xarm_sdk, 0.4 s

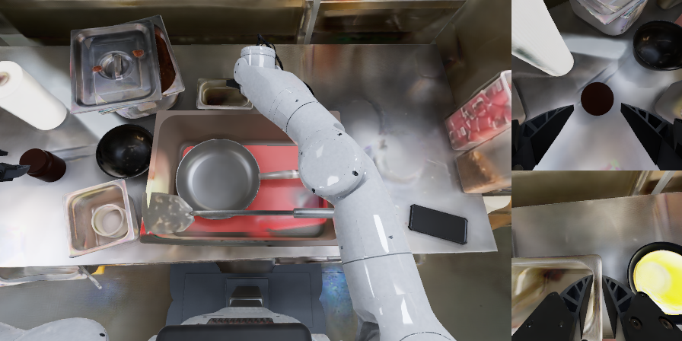R 651 -15 90, 43 5 -90, -3 -100 -7, 14. L 404 617 137, 36 -21 -91, -50 -87 0, 89. Camera 136 -13 857, 32 -2 -95, 0 -100 2
right.set_servo_cartesian([651.3, -14.7, 89.8, -175.6, -25.4, -3.4])
right.set_gripper_position(130)
left.set_servo_cartesian([403.8, 616.8, 136.7, -179.9, -24.8, -30.1])
left.set_gripper_position(842)

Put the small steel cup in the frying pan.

right.set_servo_cartesian([651.6, -16.5, 174.9, -172.8, -32.5, -4.5])
right.set_gripper_position(0)
left.set_servo_cartesian([403.7, 616.8, 136.6, -179.9, -24.7, -30.1])
left.set_gripper_position(850)
